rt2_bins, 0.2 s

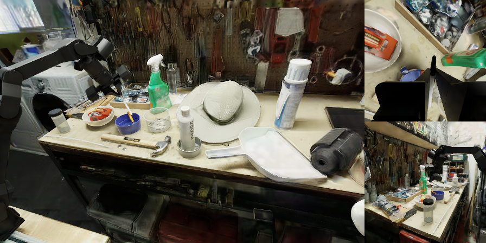R 490 -145 146, 48 -7 -87, 59 -71 38, 7. Camera -101 -617 452, 79 26 -56, 27 -96 -8

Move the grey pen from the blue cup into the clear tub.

0 128 128 130 128 128 128 253
